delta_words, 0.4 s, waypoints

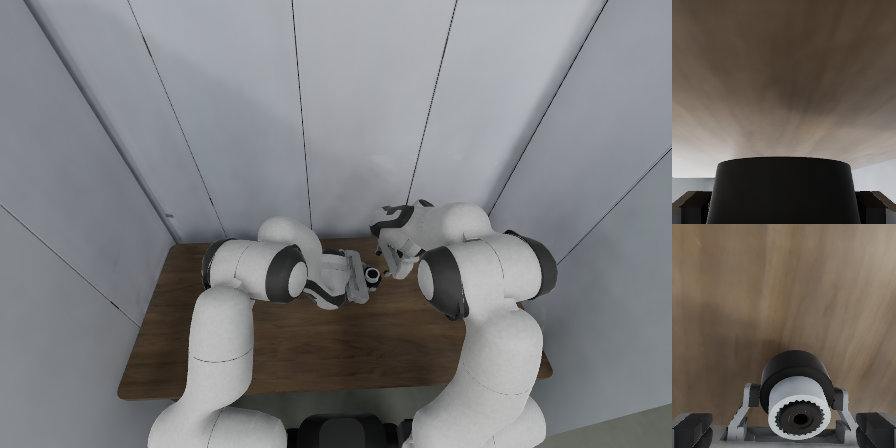R 171 932 625, -39 91 -11, 23 -2 -97, 77. L 131 1001 603, 88 46 13, -14 -2 99, 70. Camera 1067, 0 76 65, 100 -1 0

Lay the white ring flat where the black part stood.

R right 153 up 5 away 54 ccw 2 tipleft 4 open 1 L right 157 up 4 away 65 tipnear 1 ccw 4 tipright 1 close 10
